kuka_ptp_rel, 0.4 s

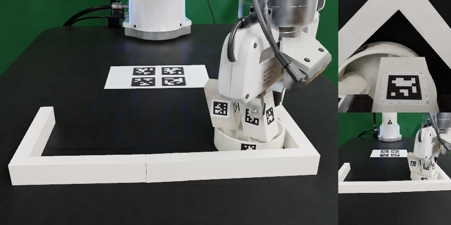R joints -14 41 24 -107 -26 143 -157, 623 100 83, 0 0 -100, 73 -68 0, 34. Camera 1094 -73 305, -89 8 -44, 10 100 -1

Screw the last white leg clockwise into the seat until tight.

PTP_REL {A1 -4.19, A2 1.21, A3 4.42, A4 0.19, A5 -4.52, A6 -0.88, A7 2.60}
GRIP(0.0)
